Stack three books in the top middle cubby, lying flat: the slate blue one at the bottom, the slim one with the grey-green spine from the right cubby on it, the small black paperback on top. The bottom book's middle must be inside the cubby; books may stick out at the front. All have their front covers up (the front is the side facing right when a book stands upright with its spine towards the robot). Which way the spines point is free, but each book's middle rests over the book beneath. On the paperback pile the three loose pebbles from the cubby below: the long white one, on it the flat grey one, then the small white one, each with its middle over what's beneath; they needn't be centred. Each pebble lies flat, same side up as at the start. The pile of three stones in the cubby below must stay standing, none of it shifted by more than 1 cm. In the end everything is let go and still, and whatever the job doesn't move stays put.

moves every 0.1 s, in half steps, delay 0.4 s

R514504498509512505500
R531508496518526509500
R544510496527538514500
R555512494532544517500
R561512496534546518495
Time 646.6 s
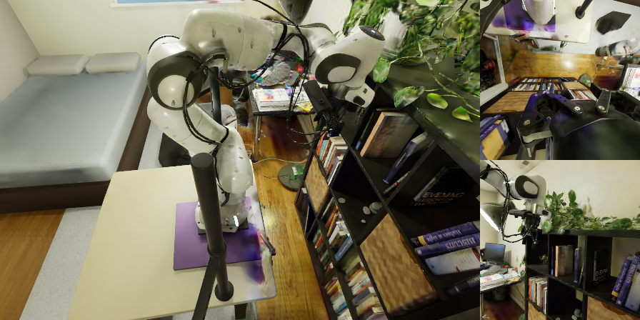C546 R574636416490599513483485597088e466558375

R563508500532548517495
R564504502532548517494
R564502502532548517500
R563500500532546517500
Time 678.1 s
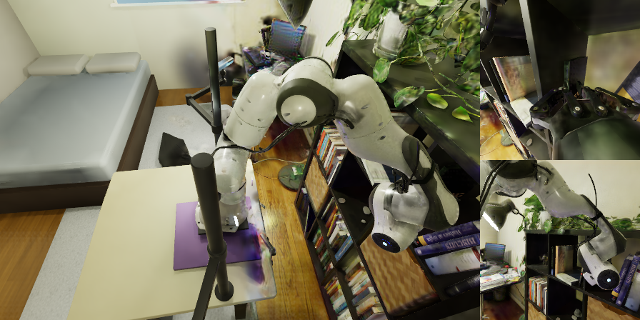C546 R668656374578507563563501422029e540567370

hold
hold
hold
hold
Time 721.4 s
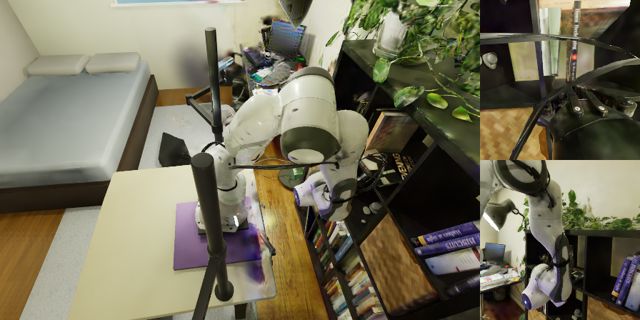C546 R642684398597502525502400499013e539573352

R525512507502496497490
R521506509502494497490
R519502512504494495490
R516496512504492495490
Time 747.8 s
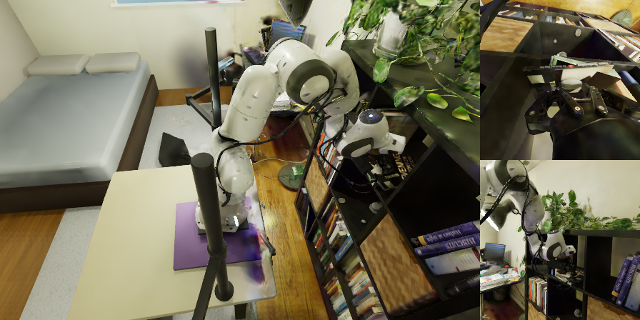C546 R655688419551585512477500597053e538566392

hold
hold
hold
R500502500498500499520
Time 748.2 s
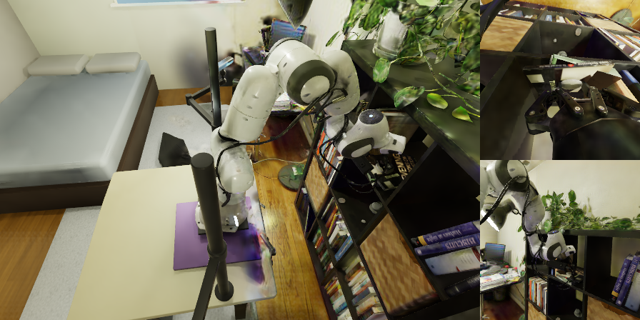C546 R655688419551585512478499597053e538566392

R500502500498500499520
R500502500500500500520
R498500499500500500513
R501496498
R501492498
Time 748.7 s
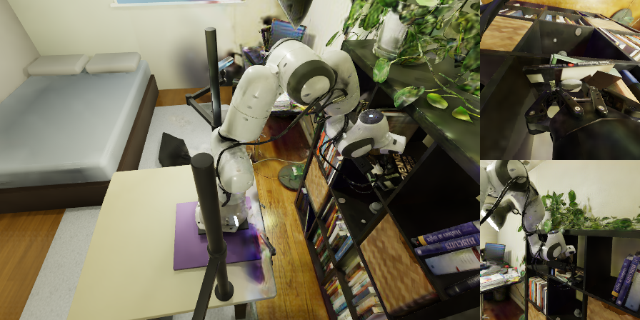C546 R655688419551585512478500597056e538566392

R501492498
R498494499
R497494498
R497496498
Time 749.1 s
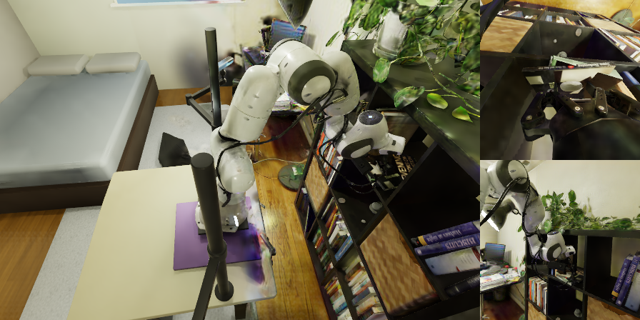C546 R655689419551585512478500597073e539567393

R497496498
R487482497
R476468495
R446460494500498503491
R416458494499496504491
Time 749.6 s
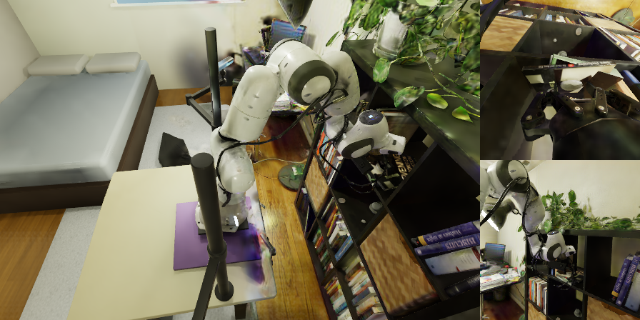C546 R656689419552585512478500598073e539567393

R389462493500496507492
R395470495500496507500
R390490502501494508491
R390510506500494510491
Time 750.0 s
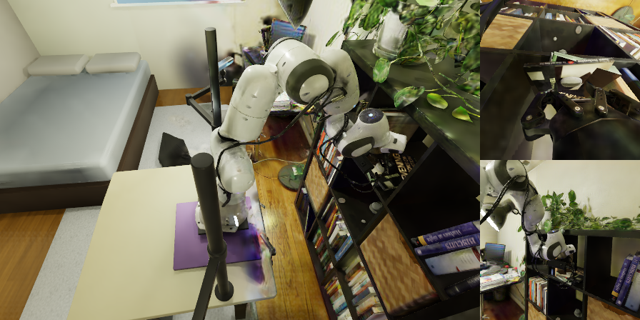C546 R656687419553584512478500598072e538566392

R386528508500494510491
R406524504500496507500
R417536507500496507500
R423546509500496507500
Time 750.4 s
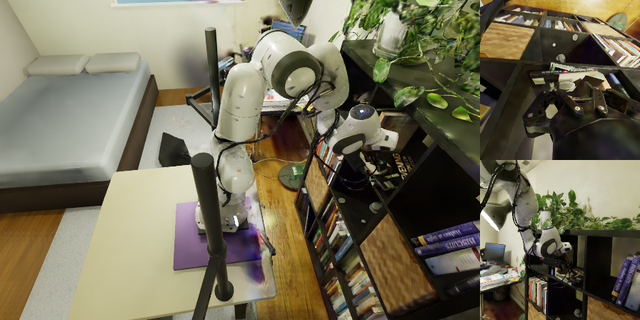C546 R645682418551585513477499597063e528560389

R422558513500496507500
R437548512
R450562512498498506500
R461576515498498506500
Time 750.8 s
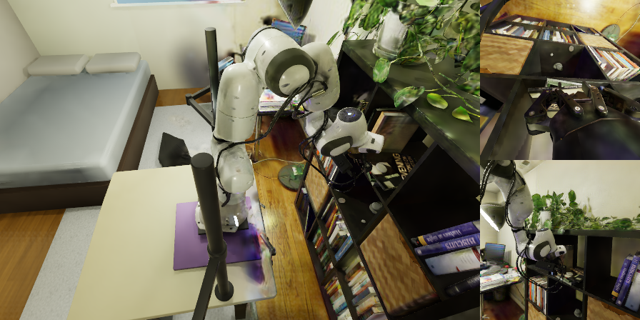C546 R631688420547587514474498597055e524559389

R465594516497498508500
R474580511498498506500
R484588508498498506500
R494590508498498506500
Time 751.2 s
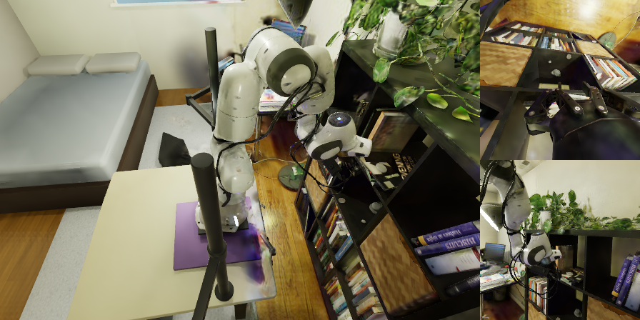C546 R624694421544589515472498596055e525559389

R501598516497498508500
R505582516498498506500
R513586523496496505500
R516590525
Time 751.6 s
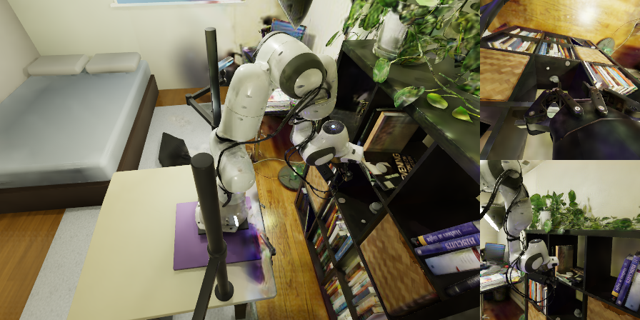C546 R619706423540590514471498596055e533563393

R519598527498496503500
R517584521
R521588521498498503500
R525590524
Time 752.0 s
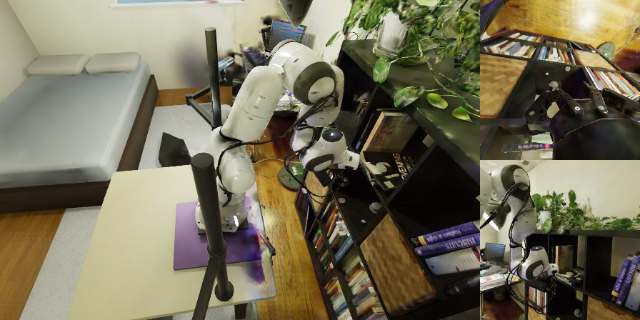C546 R619718424537592514470498595055e542570397

R528596529498498503500
R525582524
R526586525
R529588525497498500500
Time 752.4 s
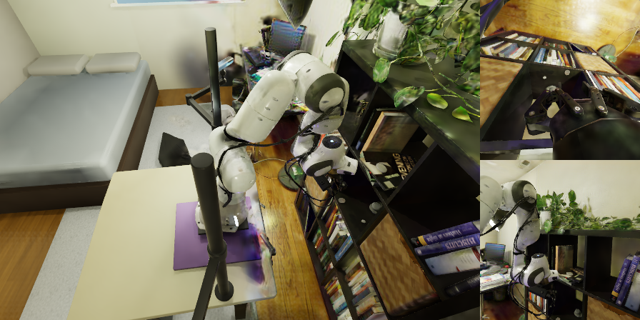C546 R621729427535593514469498595055e551579401

R531596529
R527580524
R530584523
R533586523498498499500
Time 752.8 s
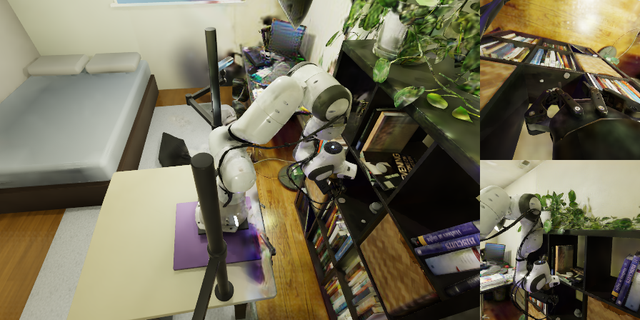C546 R624740430533593513468498595055e558588404

R539594525
R531580519
R535584520498496496500
R539586522498494496500
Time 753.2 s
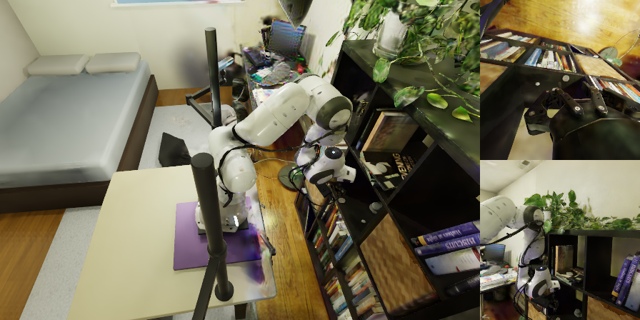C546 R627751434533593514467498594055e563599407

R545592524498494493500
R537578521498494493500
R538576519500492490500
R539568518500492487500
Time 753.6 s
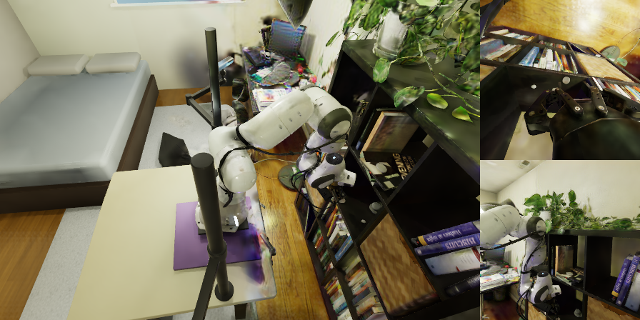C546 R632762437533593514467497594055e567610409

R539560515501492486500
R535556514500492487500
R530548510499492489500
R524542508499492489500
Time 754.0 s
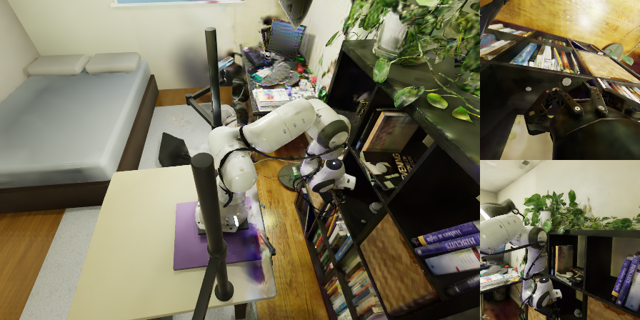C546 R638771440536592515466497594055e570621411

R521534506497492490500
R516528505496492492500
R514526505495492494500
R514524505496492495500
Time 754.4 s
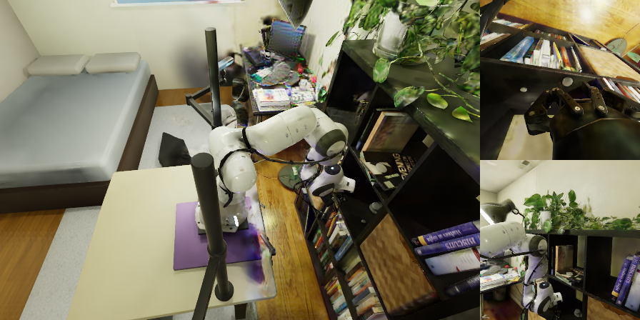C546 R642777442540590517466497594055e571629411

R512524507495492496500
R509524505495492496500
R505522504494492498500
R500520500494492498500
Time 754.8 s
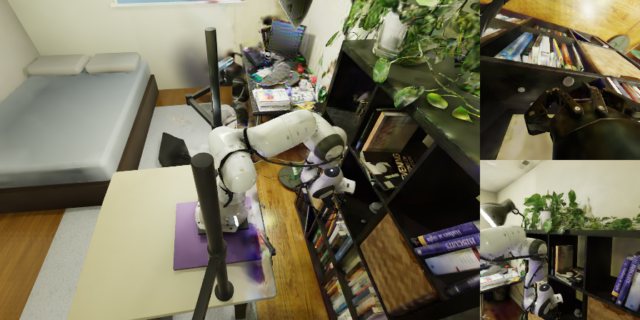C546 R645780443543589518466498594055e571635411

R497518500494492501500
R496516499494492501500
R496514499494492501500
R494514498494494501500
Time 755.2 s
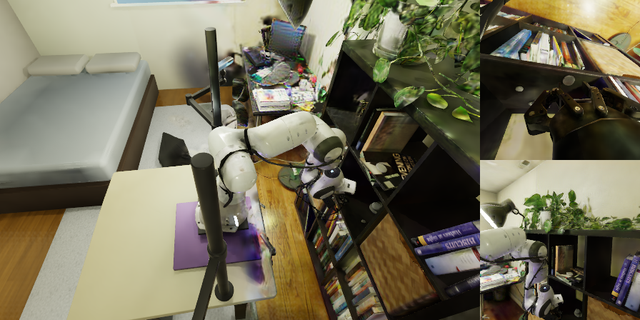C546 R647782443544588518465498594055e571637411

R495512496494494501500
R496510499496496499500
R499506502
hold
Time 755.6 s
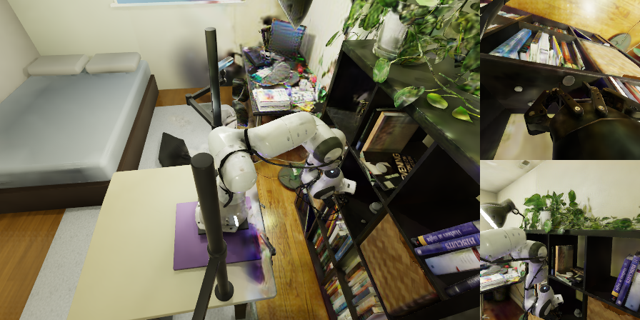C546 R647782444544588518465498593055e570638412

hold
R502498497
R501498496
hold
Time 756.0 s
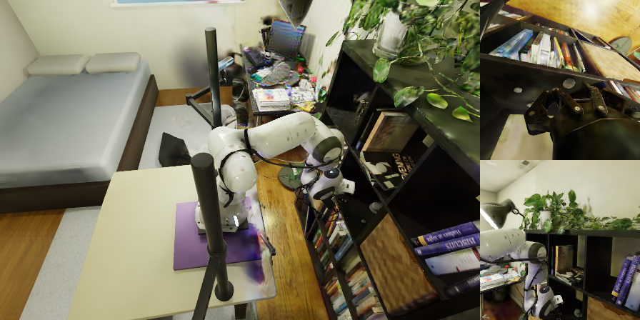C546 R646784443543588518462500593055e570639412

hold
hold
hold
R506500502
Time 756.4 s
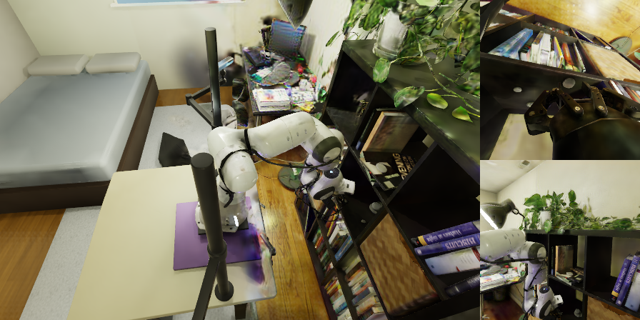C546 R647784443543588517462500593055e570639413

R512504504
R518508506
R522512507
R518514506
R518516506
R516518505
R515518504
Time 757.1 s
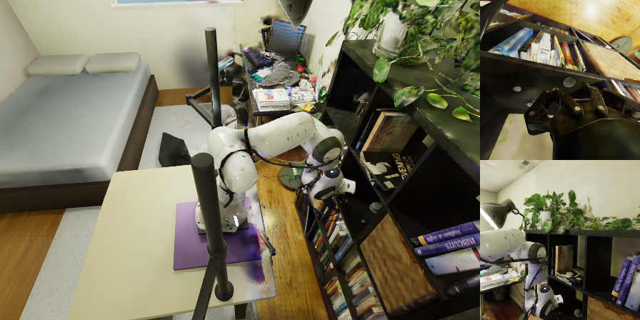C546 R648784444543588517462500593055e570639413

R513516503
R513516503
R510514500
R509512502
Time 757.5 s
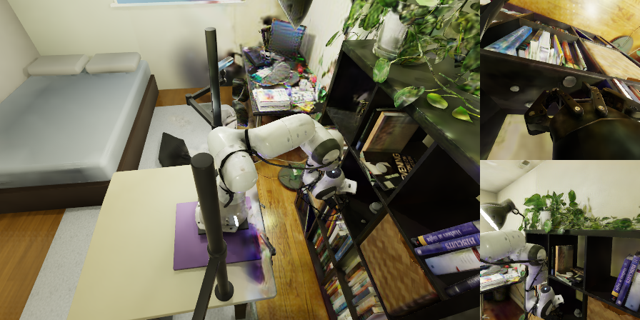C546 R650785445543588517462500593055e570642413

R507510500
R506506499
R506504499
R504504498
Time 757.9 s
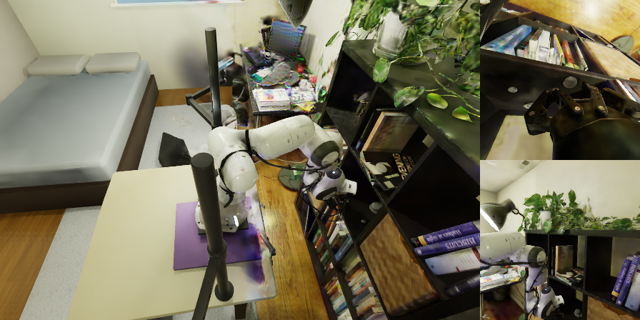C546 R651787445543588517462500593055e570644413

R504504498
R504504498
R503502500
hold
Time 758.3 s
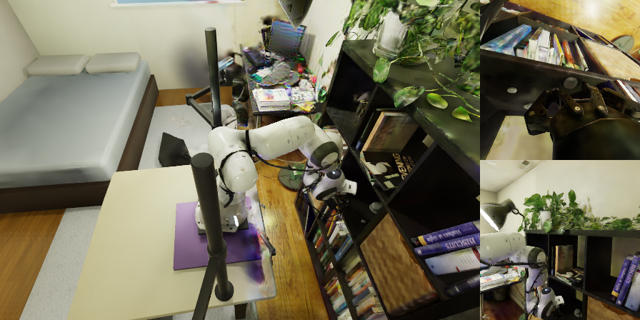C546 R651788445543588517462500593055e569645413

hold
hold
hold
R499500502500500500460
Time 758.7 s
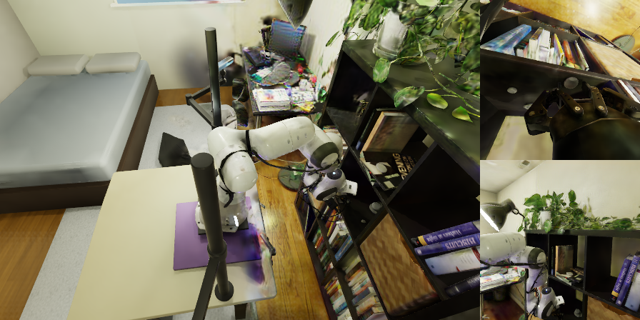C546 R652788445543588517462500593055e569645412

R499500502500500500460
R499500502500500500460
R497500500500500500463
R497500500500500500470
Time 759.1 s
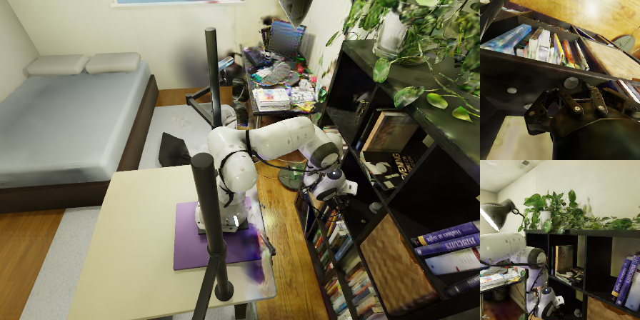C546 R652788445544588517462500593055e569645412

R497500500500500500470
R497500500500500500470
hold
hold
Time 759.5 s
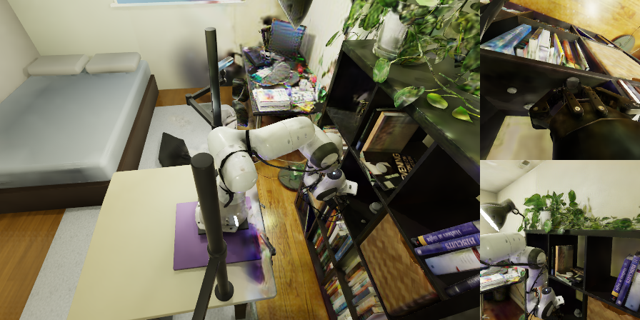C546 R652788445544588517462500593031e569645412

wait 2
R490498497
R482496494
R470490490
R458482486
R437442474497504510490
R417404464493508522490
R408362459493512522490
R425372470494508518490
R417360467495510516490
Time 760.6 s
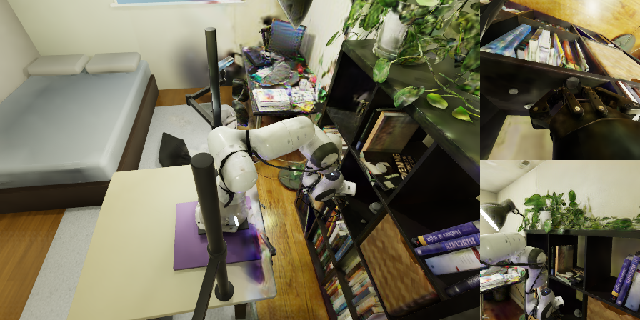C546 R651788445545588518462500593031e569645412

R415356460496512515490
R412346450497514510490
R427378457498512509490
R431368455498508506490
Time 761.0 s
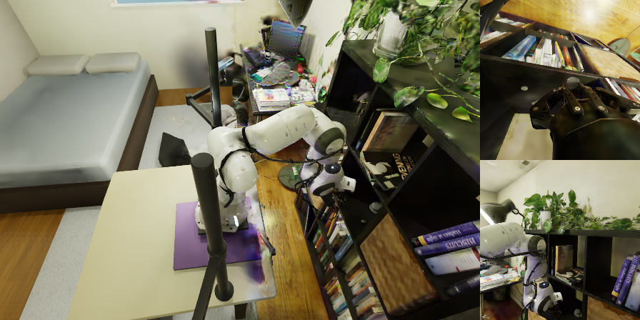C546 R643778441540590515465500594031e570630413

R434360452499508504490
R433344449500506503490
R444374457
R442366458503502502490
